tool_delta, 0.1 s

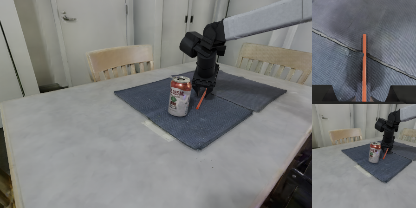R 190 282 624, 24 78 58, 91 2 -40, 26. Camera 310, 2 47 88, 100 -4 0

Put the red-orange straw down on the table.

R491503507500498498499
